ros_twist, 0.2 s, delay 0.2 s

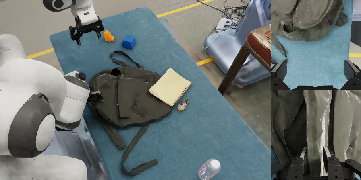R 260 50 124, 53 7 -85, 82 -32 48, 24. L 326 254 297, -1 -1 -100, -100 -1 1, 85. Camera 172 -516 1048, 25 48 -84, 89 -45 0

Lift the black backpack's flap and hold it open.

right_twist: {linear: {x: 0.072, y: -0.030, z: 0.097}, angular: {x: 0.22, y: 0.56, z: 0.10}}
right_gripper: {position: 0.000}
left_twist: {linear: {x: 0.000, y: 0.000, z: 0.000}, angular: {x: 0.00, y: 0.00, z: 0.00}}
left_gripper: {position: 0.085}
